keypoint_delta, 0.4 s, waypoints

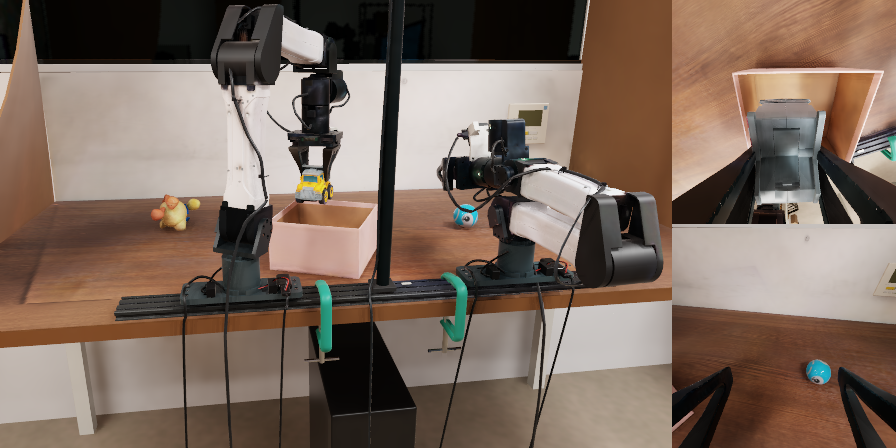R 268 249 1164, -26 16 95, 96 -4 27, 93. L -42 251 1123, -1 100 -2, 97 0 -26, 44. Camera 422, 0 30 95, 100 0 0

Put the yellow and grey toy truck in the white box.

R500500500 L498543499453499504538499482
